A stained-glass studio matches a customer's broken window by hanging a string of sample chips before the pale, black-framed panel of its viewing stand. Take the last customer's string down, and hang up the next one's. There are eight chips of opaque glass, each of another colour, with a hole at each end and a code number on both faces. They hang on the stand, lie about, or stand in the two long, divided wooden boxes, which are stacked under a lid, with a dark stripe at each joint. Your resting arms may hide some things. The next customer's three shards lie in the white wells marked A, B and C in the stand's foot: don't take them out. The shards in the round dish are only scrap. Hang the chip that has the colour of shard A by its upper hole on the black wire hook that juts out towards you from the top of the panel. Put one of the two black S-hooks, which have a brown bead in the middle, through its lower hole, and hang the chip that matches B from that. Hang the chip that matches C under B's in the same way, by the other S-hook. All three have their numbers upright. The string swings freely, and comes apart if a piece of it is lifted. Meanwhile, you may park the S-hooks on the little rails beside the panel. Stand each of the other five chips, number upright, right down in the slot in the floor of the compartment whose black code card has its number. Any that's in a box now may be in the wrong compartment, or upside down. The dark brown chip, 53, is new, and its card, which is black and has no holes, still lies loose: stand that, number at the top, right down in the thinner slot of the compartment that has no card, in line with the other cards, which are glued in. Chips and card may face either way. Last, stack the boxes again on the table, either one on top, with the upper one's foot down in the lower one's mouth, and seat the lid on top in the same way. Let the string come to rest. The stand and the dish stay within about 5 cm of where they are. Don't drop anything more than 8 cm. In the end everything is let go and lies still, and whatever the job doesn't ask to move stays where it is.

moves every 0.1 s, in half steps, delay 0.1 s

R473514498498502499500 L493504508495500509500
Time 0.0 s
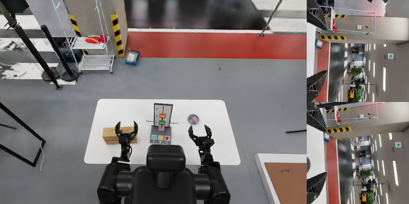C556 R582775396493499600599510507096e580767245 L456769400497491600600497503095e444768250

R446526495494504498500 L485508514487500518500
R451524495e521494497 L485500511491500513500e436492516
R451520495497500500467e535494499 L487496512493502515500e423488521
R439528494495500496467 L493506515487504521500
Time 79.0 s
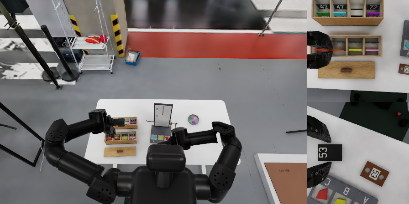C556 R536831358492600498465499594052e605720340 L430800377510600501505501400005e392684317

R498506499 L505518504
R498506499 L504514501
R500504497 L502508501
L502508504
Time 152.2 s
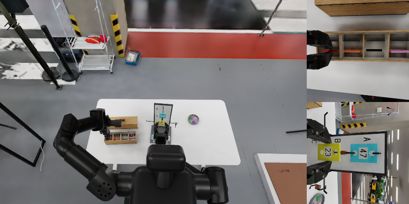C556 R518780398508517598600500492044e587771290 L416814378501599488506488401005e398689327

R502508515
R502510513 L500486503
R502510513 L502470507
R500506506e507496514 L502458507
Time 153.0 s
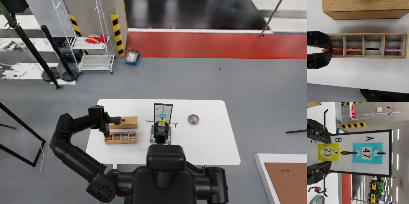C556 R518783400508517598600500492044e587771292 L416802378501599487505487401005e397684324

L497472500
L497474497
L498474499
L498480499
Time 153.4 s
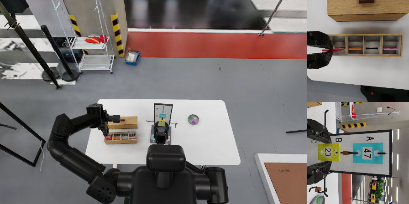C556 R518783400508517598600500492044e587771292 L416796378501599488505488401005e396681321

L498482499
L498484499
L497484500e491506486
Re505496510 L498484499e491506486
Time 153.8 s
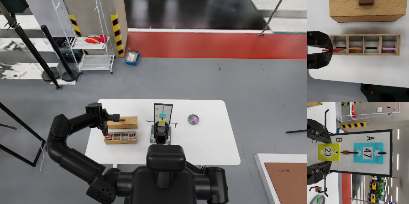C556 R518783400508517598600500492044e588771292 L416794378500599488505488401005e395680320

Re505496510 L503488500
L502494501
hold
hold
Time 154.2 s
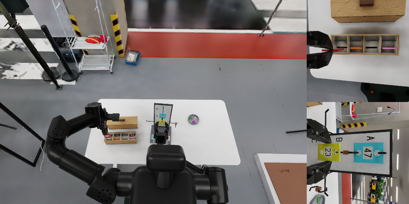C556 R518783400508517598600500492044e588770293 L416792378501599488506488401005e394681318

hold
R500500500497500500515
R500500500497500500515
R500496500500500500514
R503500500500500500507
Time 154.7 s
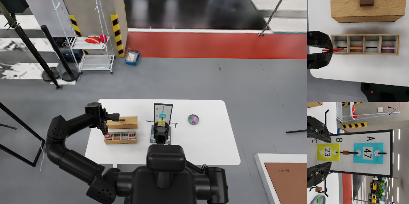C556 R518783400508518598600500492057e588770293 L416792378501599488506488401005e394681318

hold
hold
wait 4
R497496476
R497492452
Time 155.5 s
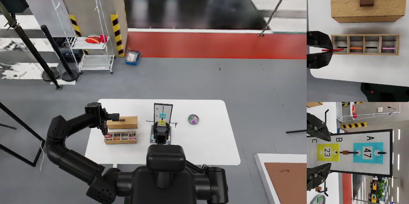C556 R519782398508518598600500492058e591770291 L416792378501599488506488401005e394681318

R519504448500498500463
R547518459500500500463
R548520473500500500470e537494458
R549522484500500500487e534492461
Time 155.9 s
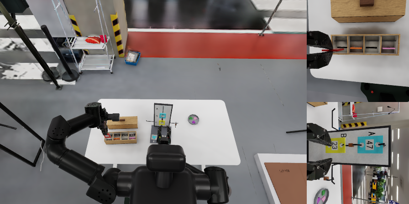C556 R526784391508518598600500492023e597768286 L416792378501599488506488401005e394681318

R558526492
R559526496
R546522495
R538518496
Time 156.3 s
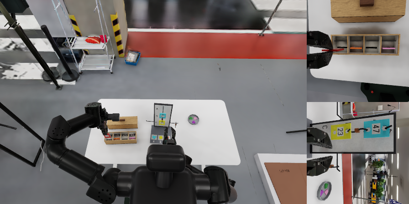C556 R536788390508517598600500492021e603766281 L416792378501599488506488401005e394681318

R530516497
R525512498
R521512497
R518510497
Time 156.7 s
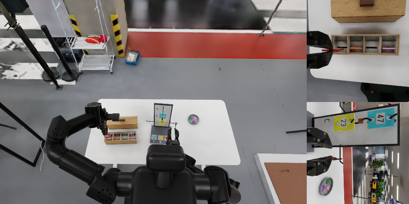C556 R540790390508517598600500492021e607764280 L416792378501599488506488401005e394681318

R515510498
R513508498
R513508498
R511508499
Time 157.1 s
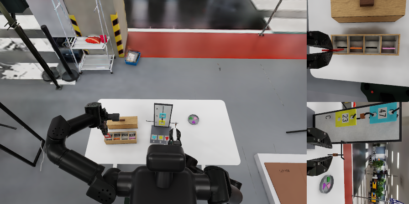C556 R543791389508517598600500492021e609763279 L416792378501599488506488401005e394681318

R507506498
R503502500
hold
Re497502492
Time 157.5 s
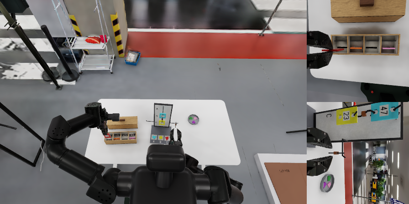C556 R544792389508518598600500492021e609763278 L416792378501599488506488401005e394681318

Re495504490
hold
hold
hold
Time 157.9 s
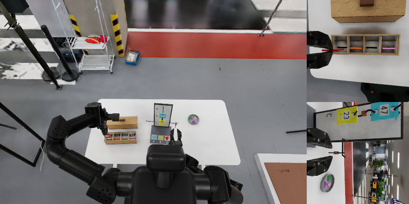C556 R544792389508518598600500492021e608764278 L416792378501599488506488401005e394681318

R501504517
R504508535
R510508546
R510504549
R506502532
